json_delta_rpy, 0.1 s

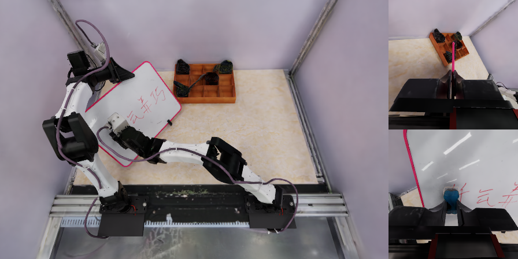R 265 322 154, 59 78 -22, 80 -60 1, 26. L 507 279 256, 64 -73 -25, -48 -63 61, 6. Camera -112 -19 860, 49 3 -87, 0 -100 -3

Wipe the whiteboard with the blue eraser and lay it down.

{"right": {"position": {"x": 3.1, "y": 3.1, "z": -2.7}, "grip": 0.04}, "left": {"position": {"x": 0.1, "y": 0.5, "z": -2.1}, "rotation": {"roll": 0.2, "pitch": 0.2, "yaw": 0.1}, "grip": 0.00}}
